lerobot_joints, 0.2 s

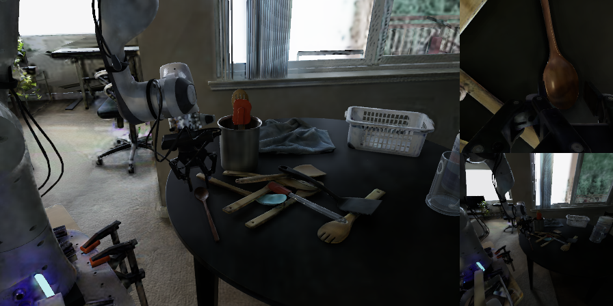R joints 1 18 10 -141 -35 151 -7, 442 64 33, -2 -25 -97, -77 62 -15, 46. Camera 5 -568 525, 59 67 -45, 74 -67 -2
{"j1.pos": 1.2, "j2.pos": 17.8, "j3.pos": 9.8, "j4.pos": -141.4, "j5.pos": -35.1, "j6.pos": 150.9, "j7.pos": -6.6, "grip.pos": 52}

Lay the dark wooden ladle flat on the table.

{"j1.pos": -0.2, "j2.pos": 10.8, "j3.pos": 12.9, "j4.pos": -142.6, "j5.pos": -27.5, "j6.pos": 145.8, "j7.pos": -12.9, "grip.pos": 98}
